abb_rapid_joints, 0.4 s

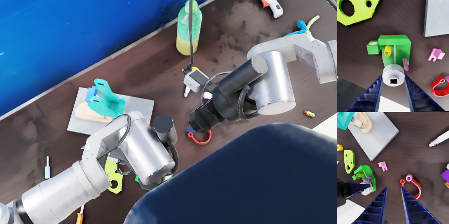R joints -45 -78 68 -125 -63 39 -35, 279 -153 83, 22 43 -87, 17 -90 -40, 31. L joints -61 22 -72 -99 59 84 -39, 226 -31 39, -7 -5 -100, 66 -75 -1, 44. Camera 136 6 878, 25 -15 -96, -52 -85 0
T_ROB_R: MoveAbsJ [-44.5,-77.5,68.3,-125.5,-63.4,39.1,-35.0], vmax, fine, tool0;
T_ROB_R: g_MoveTo 31.0;
T_ROB_L: MoveAbsJ [-60.9,22.4,-72.2,-98.9,59.3,84.4,-38.6], vmax, fine, tool0;
T_ROB_L: g_MoveTo 43.8;

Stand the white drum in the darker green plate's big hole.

T_ROB_R: g_MoveTo 29.8;
T_ROB_L: MoveAbsJ [-60.7,22.3,-72.8,-98.4,59.0,83.7,-37.8], vmax, fine, tool0;
T_ROB_L: g_MoveTo 0.0;
